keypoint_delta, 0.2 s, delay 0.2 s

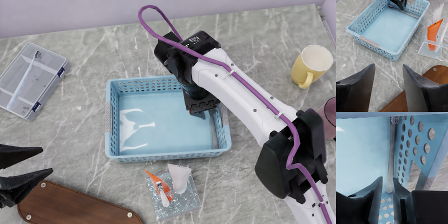R 101 687 286, 28 95 13, 95 -29 10, 16. L -232 520 121, 81 21 55, 56 0 -83, 44. Camera 743, 0 92 39, 100 0 0

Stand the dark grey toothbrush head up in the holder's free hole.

R513521501509496512500498509 L500500500503500496498500504
